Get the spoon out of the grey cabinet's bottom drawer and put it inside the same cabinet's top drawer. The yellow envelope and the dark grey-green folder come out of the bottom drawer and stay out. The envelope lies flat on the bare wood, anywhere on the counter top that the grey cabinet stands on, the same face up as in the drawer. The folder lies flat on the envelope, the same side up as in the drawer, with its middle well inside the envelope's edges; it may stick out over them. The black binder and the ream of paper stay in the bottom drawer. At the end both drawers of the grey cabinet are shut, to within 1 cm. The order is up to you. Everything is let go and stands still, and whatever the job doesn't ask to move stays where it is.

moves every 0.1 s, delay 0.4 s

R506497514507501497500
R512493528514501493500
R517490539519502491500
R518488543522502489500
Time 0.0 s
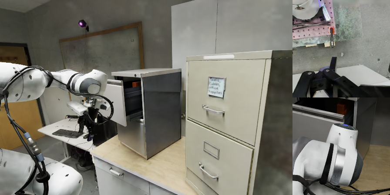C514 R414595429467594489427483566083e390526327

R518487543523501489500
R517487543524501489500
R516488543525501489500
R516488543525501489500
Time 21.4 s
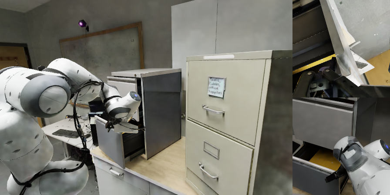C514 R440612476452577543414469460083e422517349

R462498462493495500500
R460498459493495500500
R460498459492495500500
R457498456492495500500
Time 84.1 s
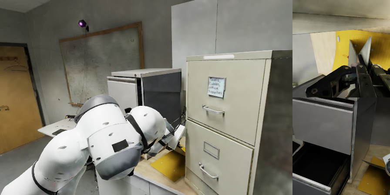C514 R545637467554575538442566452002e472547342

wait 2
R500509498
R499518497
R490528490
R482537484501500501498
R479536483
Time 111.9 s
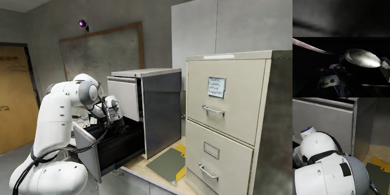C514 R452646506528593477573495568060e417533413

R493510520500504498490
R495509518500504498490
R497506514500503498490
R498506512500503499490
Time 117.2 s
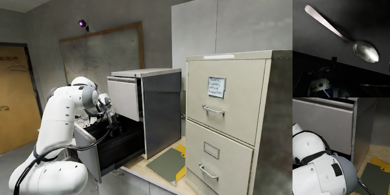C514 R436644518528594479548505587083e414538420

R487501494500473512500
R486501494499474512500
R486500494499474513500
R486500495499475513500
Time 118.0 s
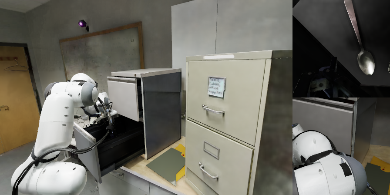C514 R430643516520597487495514599083e417533413

R489502497500484510500
R493502499501489507500
R495502500502494505500
R495503500502497505500
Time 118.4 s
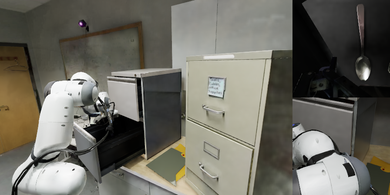C514 R428642515515598488474516595083e418531411

R496503500502499504500
R496503500502499504500
R498502500502500503500
hold
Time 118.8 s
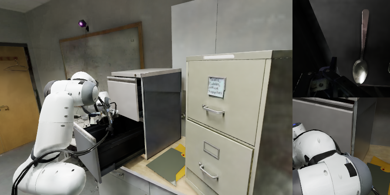C514 R427641514513598488463516592083e418531411

hold
hold
hold
hold
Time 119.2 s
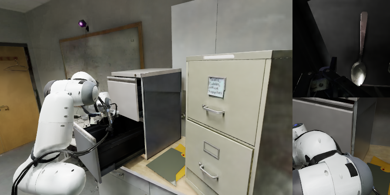C514 R426642514510599489462514592083e419531410

hold
hold
R499510501499498500460
R498517502499497500460
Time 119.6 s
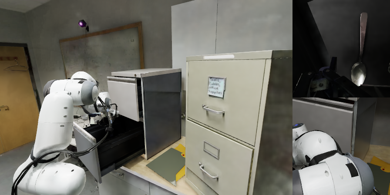C514 R426642514509599490462513592083e419530410

R498521503499496500460
R499523504500497500466
R500522505500497500476
R501519504500498499485
R502517504499498499495
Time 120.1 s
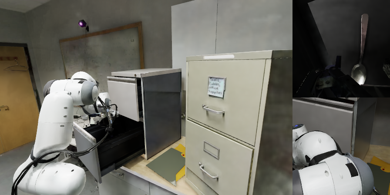C514 R425643513509599490461513591065e419530410

R503513504
R504512504
R505513505
R505514504
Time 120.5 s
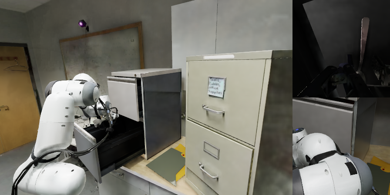C514 R424649513508599490459512590036e419531411

R505512504
R505510504
R506507505
R506506505
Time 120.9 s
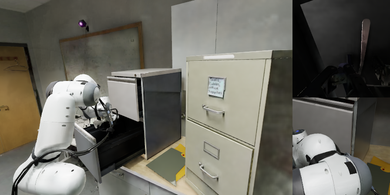C514 R424651513507599490459513590036e419532412

R506505505
R505503504
R503501504
R501499504
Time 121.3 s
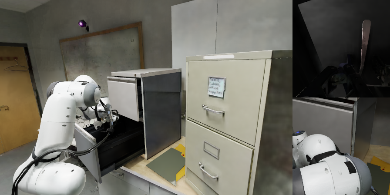C514 R424653513507599490458513590036e420533413

R500499504
R499499502
hold
hold
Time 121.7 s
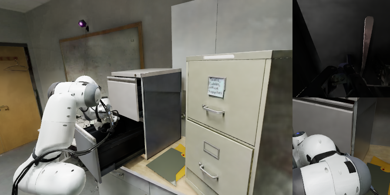C514 R425654514509599490458513590036e420533414

R499499498
R499499498
R500499498
R500499498
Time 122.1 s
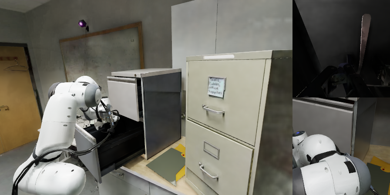C514 R425654515509599490458513590036e420534414

R501499498
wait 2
R500499499500500500464
R500499499500500500464
R499499500500500500467
R500499500500500500477
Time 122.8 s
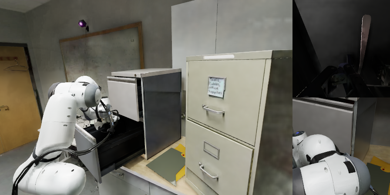C514 R425654514509599490458513590036e420534414

R500499500500500500487
R500500499500500500494
R500500499500500500494
R500500499500500500494
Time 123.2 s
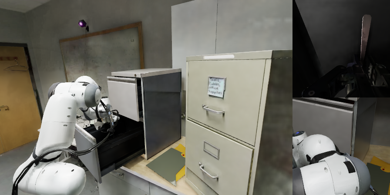C514 R425654514509599489458514590010e420534414

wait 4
R500489499
R500479499
R501460498
R502445496502499501494
R506433486504497502494
R510428476506494503494
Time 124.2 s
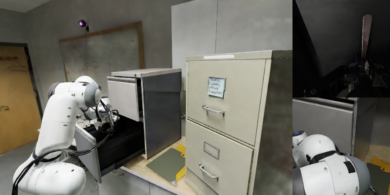C514 R425653514509599489458514590006e420533414

R515428465507492504494
R519432455508491505494
R522437449508491505494
R524441445508491505494
